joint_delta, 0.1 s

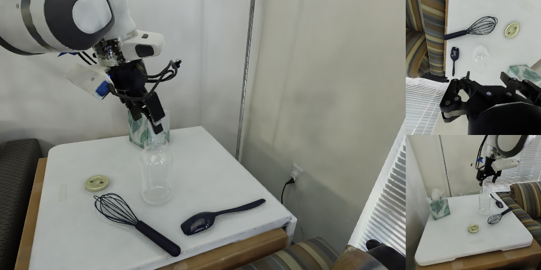R joints 13 30 -9 -108 -4 155 23, 709 37 222, 29 -8 -95, 26 96 0, 88. Camera 310 -354 477, 77 46 -44, 54 -84 6

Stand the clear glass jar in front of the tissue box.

R498506502502501504499500
